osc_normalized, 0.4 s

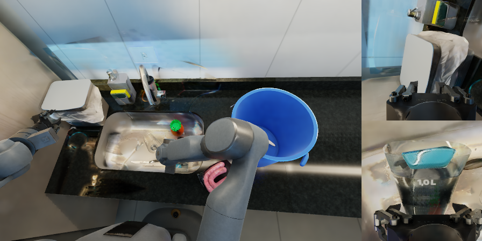R 472 -78 -116, 39 -4 -92, 10 99 0, 102. L 470 388 266, 76 31 -57, -53 -22 -82, 37. Camera 165 -201 842, 45 13 -89, 7 -99 -10

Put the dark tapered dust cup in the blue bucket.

[0.012, -0.004, -0.042, 0.000, 0.005, -0.003, -0.02, 0.000, 0.000, 0.000, 0.000, 0.000, 0.000, 0.31]
